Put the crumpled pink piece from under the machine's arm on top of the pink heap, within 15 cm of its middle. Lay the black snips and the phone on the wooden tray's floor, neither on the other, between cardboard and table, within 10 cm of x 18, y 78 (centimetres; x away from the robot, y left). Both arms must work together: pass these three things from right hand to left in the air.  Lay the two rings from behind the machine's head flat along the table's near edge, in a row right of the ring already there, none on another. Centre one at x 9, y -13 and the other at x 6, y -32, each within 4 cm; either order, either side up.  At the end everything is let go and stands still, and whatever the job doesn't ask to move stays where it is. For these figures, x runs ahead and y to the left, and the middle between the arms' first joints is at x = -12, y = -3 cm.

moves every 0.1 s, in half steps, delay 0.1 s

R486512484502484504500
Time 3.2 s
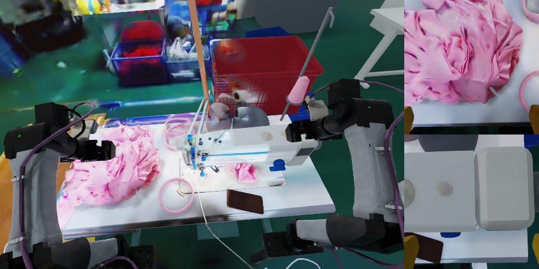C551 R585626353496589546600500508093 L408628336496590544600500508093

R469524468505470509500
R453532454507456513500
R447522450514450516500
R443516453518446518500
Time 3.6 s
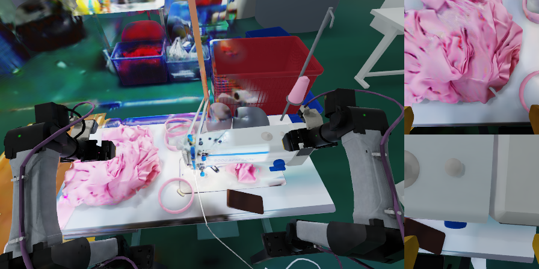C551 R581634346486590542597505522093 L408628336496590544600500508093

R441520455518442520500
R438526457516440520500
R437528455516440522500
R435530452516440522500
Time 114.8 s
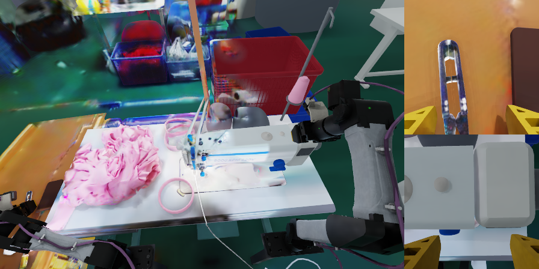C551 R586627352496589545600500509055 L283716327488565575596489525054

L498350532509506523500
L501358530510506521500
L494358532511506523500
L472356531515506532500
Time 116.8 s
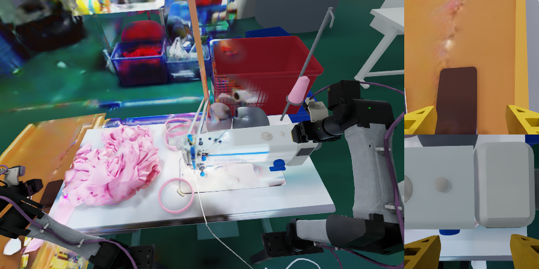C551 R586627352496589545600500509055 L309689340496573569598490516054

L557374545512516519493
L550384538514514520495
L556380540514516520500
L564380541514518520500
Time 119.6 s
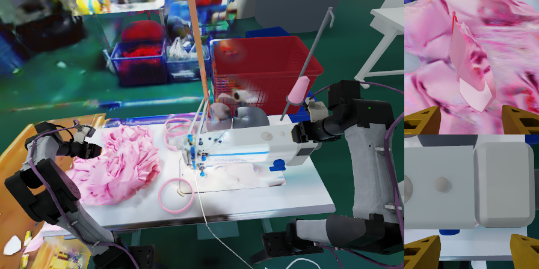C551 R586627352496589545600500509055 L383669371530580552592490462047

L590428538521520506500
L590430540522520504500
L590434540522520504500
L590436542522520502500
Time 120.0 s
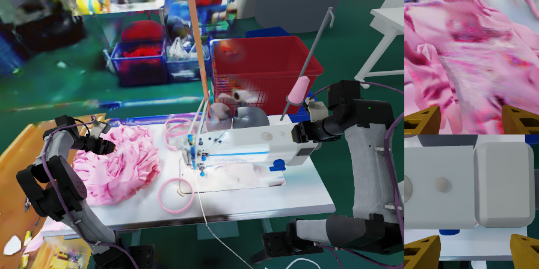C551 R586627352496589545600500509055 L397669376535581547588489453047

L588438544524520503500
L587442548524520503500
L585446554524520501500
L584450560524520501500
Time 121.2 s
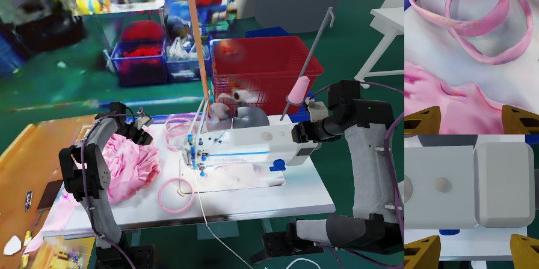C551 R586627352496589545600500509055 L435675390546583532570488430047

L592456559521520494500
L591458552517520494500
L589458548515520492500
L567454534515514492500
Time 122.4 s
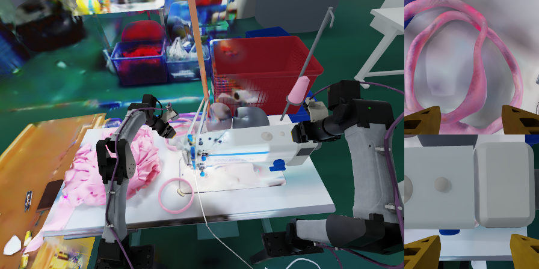C551 R586627352496589545600500509055 L458680403550583523557488419047

L536448516515510490500
L538446516515510490500
L538446516515510490500
L532446516517510490500
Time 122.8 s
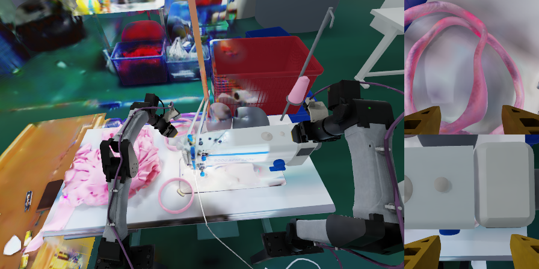C551 R586627352496589545600500509055 L461681404551583522556488418047

L527446511515508490500
L521444510517506490500
L521444512517506490500
L521444512517506490500
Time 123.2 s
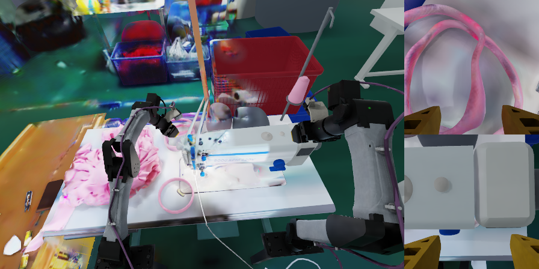C551 R586627352496589545600500509055 L462681404551583522555488417047

L521444510517506490500
L519446510515506490500
L517448510515506490500
L515448512515506490500
L511450511515504492500
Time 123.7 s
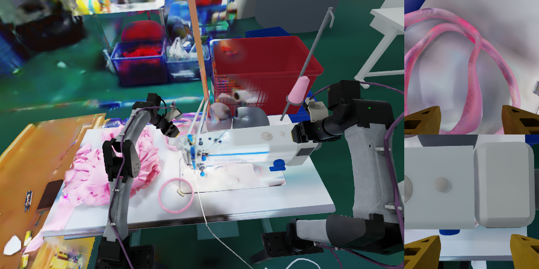C551 R586627352496589545600500509055 L463680404553582522554487417047

L507456509513504495500
L503466506510502497500
L502482504506502499500
hold
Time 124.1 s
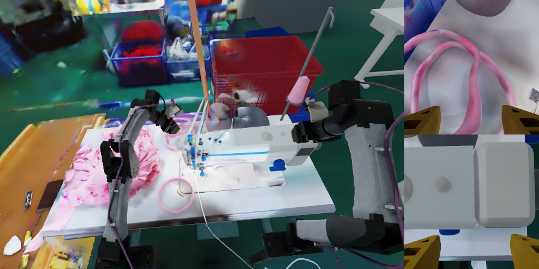C551 R586627352496589545600500509055 L464673405556579527552492415047

L498514498
L498516498
L498516498
L498514498
L498514498
L498514498
L498514498
L498514498
L498514498
L498514498
L498514498
L514532504500498504500
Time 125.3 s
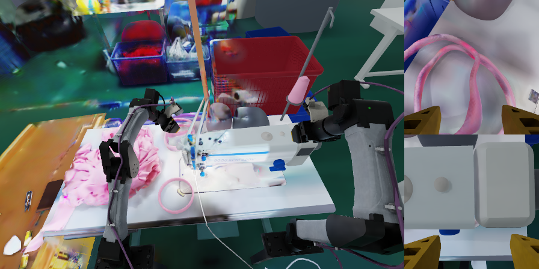C551 R586627352496589545600500509055 L464673405556579526552492415047

L527550509
L537560514504498504500
L536552520508498505500
L524548523508494505500
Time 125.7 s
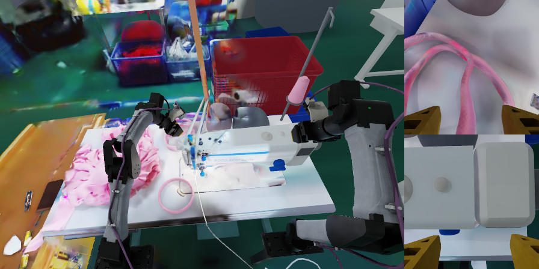C551 R586627352496589545600500509055 L470680405556579525549492413047

L509546523506492505500
L502544522504490504500
L498542520502492504500
L498536516500492504500
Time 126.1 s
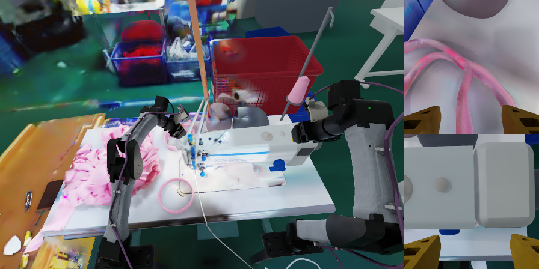C551 R586627352496589545600500509055 L472684407556578528550496413047

L499538512500492504500
L497544508497492506500
L497548506495494506500
L499540510498494504500
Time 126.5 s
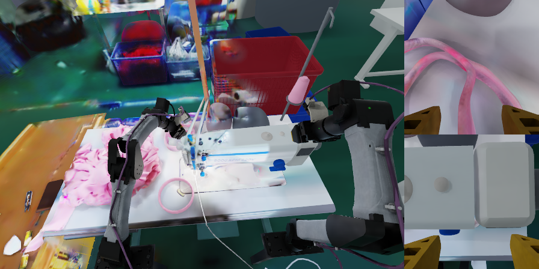C551 R586627352496589545600500509055 L473686407555578528550496413047

L499540510498494504500
L497540508496494504500
L495538506496494504500
L496534504496494504500
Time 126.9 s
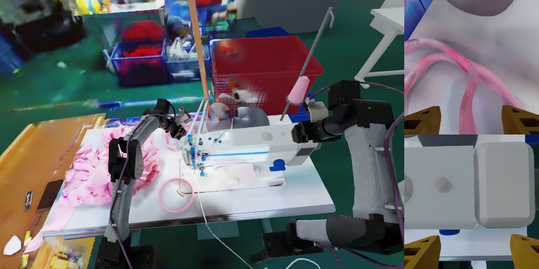C551 R586627352496589545600500509055 L473688407555578529550497413047

L496532504496494504500
L496528504496494504500
L495526506496494504500
L496524504496494504460
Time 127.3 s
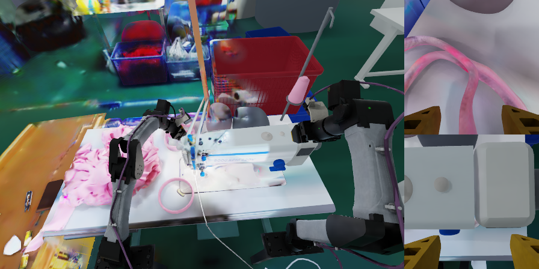C551 R586627352496589545600500509055 L473690408555579529551497414037

L498518504496496504460
L500506504498496502473
L500496504500498500488
L502490504502500500489
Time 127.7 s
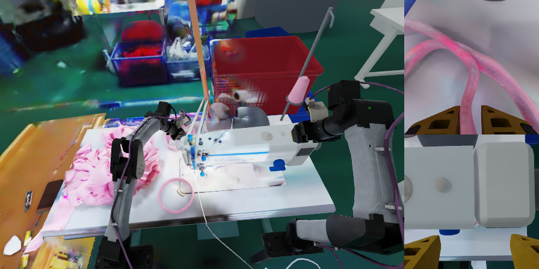C551 R586627352496589545600500509055 L472693408553580528553495415012

L502488502502500500489
L502488502
L500490502
L500492502
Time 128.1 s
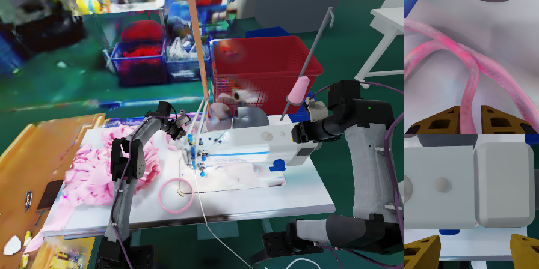C551 R586627352496589545600500509055 L473692408553580529552496415012

L498494500
hold
L498500496
L498500496
hold
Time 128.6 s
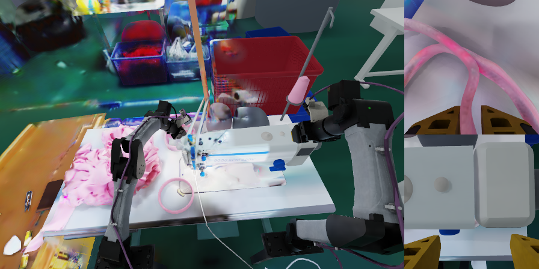C551 R586627352496589545600500509055 L473692408553580529553496415012

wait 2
L498482498
L498462500
L500446500
L500434504
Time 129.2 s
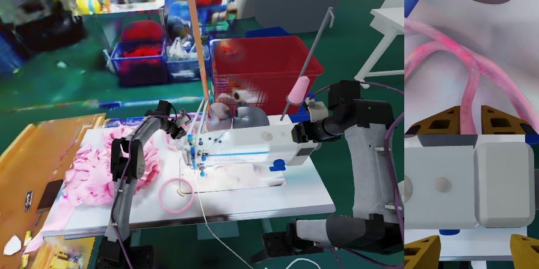C551 R586627352496589545600500509055 L473689408553580528553496415012

L494418485500498500490
L488404466498494500490
L480404443494484499490
L474394429496476498490
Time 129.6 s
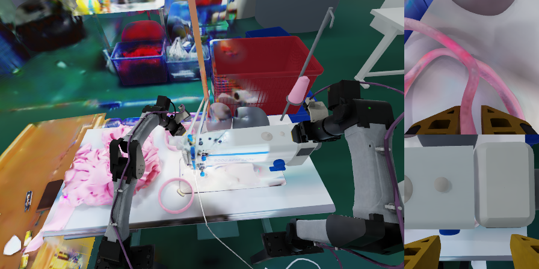C551 R586627352496589545600500509055 L472682405552581527554493416012

L478408441500476496490
L478424449503472494490
L475442451503468494490
L478462461500474496490
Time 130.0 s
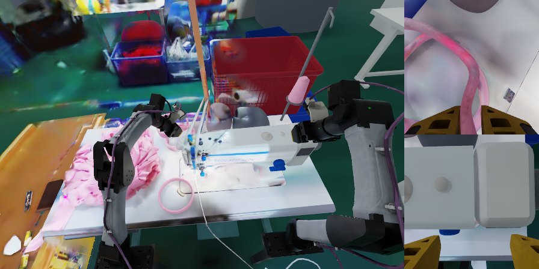C551 R586627352496589545600500509055 L468673392549583528564487424012

L478450459505472494490
L479440457507470493490
L482450460507474495490
L483444458509474495490
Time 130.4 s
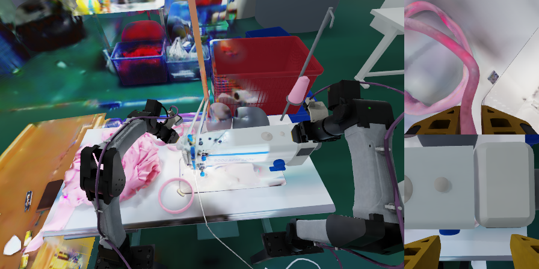C551 R586627352496589545600500509055 L465670382546584529573483434012

L483448454509474495490
L487462458507480495490
L489458453509480495490
L492460447511480495490
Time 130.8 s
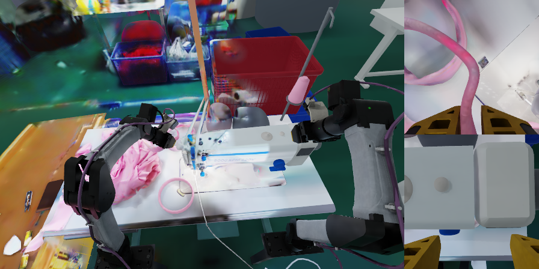C551 R586627352496589545600500509055 L462667373544584533580481443012

L492466427508480497490
L493462423511482495490
L494462427513482495490
L494468427513484495490
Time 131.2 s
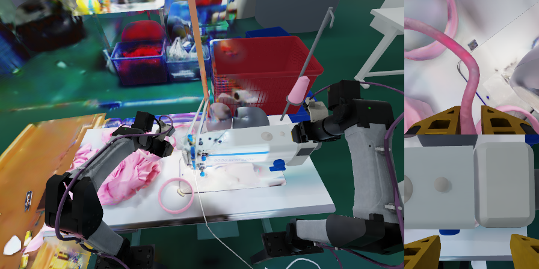C551 R586627352496589545600500509055 L461664360542584535583480449012

L496476425512486497490
L498480425512488497490
L499484423512490499490
L500484426512490499490
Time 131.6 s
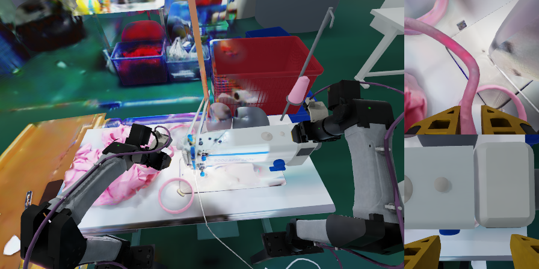C551 R586627352496589545600500509055 L461663346541583538585480452012

L501488424512490499490
L503492422512492499490
L505498418510492501490
L507500418508492501490
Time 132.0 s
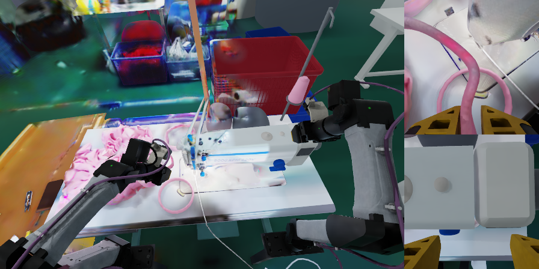C551 R586627352496589545600500509055 L464661330542581542585482451012

L511506419506494501490
L513510421504492500490
L520514426504494500490
L524514430504492500490
